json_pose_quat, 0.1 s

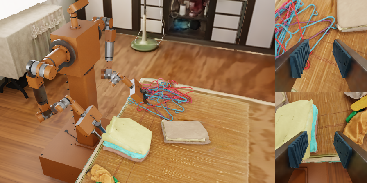R 297 -325 207, 57 11 -82, -6 -98 -18, 41. L 411 146 160, 52 34 -78, 37 -92 -14, 36. Camera 915 -1411 1350, -28 78 -56, 94 34 0
{"right": {"position": [0.297, -0.325, 0.207], "rotation": [0.076, -0.951, 0.056, -0.294], "gripper": 0.041}, "left": {"position": [0.411, 0.146, 0.160], "rotation": [0.129, -0.931, -0.159, -0.303], "gripper": 0.036}}

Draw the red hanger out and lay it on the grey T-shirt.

{"right": {"position": [0.296, -0.339, 0.218], "rotation": [0.074, -0.951, 0.055, -0.297], "gripper": 0.042}, "left": {"position": [0.432, 0.203, 0.140], "rotation": [0.191, -0.891, -0.209, -0.354], "gripper": 0.033}}
